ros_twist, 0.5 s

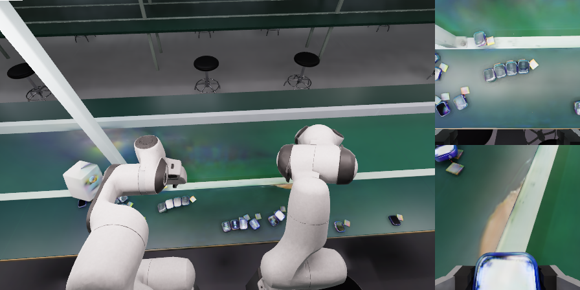R 494 -466 84, -14 34 -93, 93 37 0, 50. L 329 233 314, 0 2 -100, -1 -100 -2, 78. Camera -113 35 1107, 63 -3 -78, -6 -100 -1

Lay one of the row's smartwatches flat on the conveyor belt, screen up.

right_twist: {linear: {x: 0.106, y: -0.041, z: -0.009}, angular: {x: 0.00, y: 0.00, z: -0.12}}
right_gripper: {position: 0.045}
left_twist: {linear: {x: 0.000, y: 0.000, z: 0.000}, angular: {x: 0.00, y: 0.00, z: 0.00}}
left_gripper: {position: 0.078}
